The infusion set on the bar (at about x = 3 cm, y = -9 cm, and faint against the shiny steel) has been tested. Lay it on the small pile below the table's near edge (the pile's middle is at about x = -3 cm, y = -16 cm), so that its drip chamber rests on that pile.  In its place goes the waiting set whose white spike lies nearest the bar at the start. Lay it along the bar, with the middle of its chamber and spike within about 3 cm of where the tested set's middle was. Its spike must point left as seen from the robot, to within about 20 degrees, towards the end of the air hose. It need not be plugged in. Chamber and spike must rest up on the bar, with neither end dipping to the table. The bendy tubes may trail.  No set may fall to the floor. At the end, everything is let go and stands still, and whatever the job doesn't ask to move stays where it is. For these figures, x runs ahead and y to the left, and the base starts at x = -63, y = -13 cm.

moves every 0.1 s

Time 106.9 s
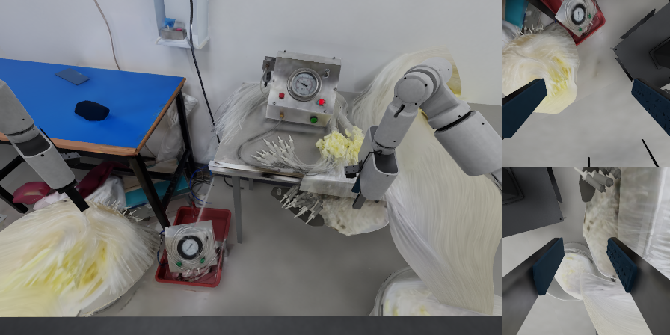C547 R571635347501600500524500597046e618583311 L389621337498600497577499436094e357584302 E500547

B516510518
B516510518
B516510518
B516510519
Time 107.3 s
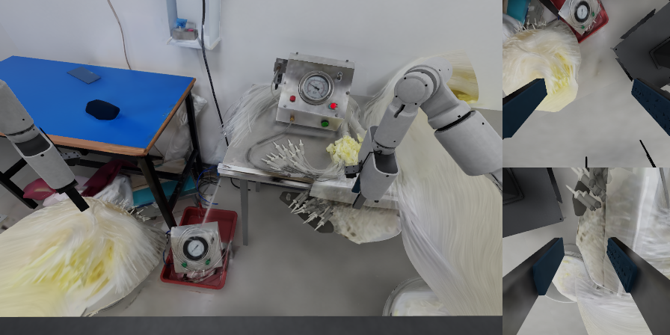C547 R572635348501600500523500597046e620583313 L391621336498600497578499437094e359584301 E500547

B516510518
B517511519
B517511518
B517511518
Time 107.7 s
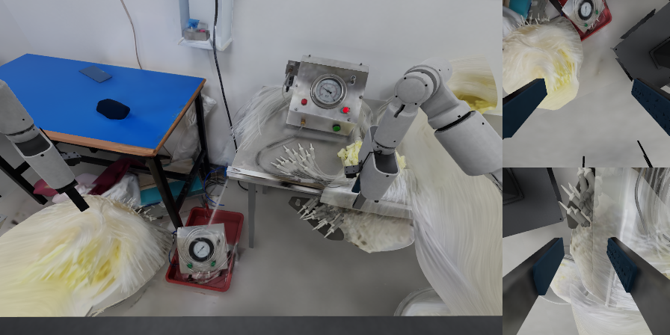C546 R569636350501600500522500597046e617584315 L388622338498600497578499437094e356585303 E500547

B517511518
B516510518
B516510518
B516510518
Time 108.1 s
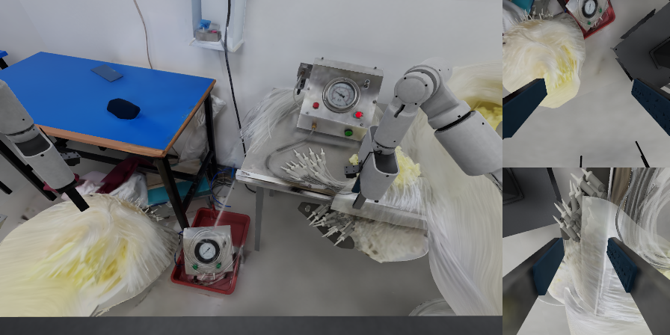C547 R571635349501600500523500597046e619583313 L390621339498600497577499437094e358584304 E500547

B516510518
B516510518
B516510519
B516510519
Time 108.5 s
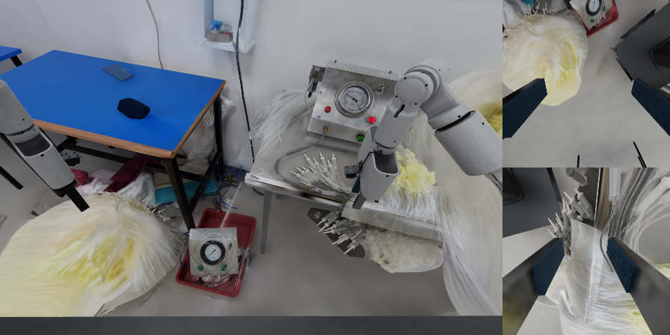C546 R569636348501600500523500597046e616584312 L388621337498600497578499437094e355584302 E500547

B517510518
B517511518
B517511518
B517511518
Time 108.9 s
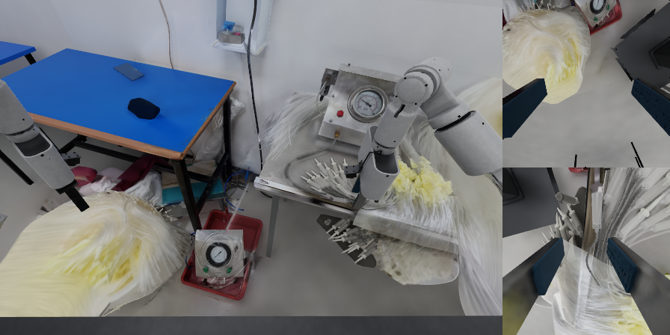C547 R571637348501600500523500597046e618585312 L389623338498600497577499437094e357586303 E500547

B516510518
B516510518
B512507513
B508505509
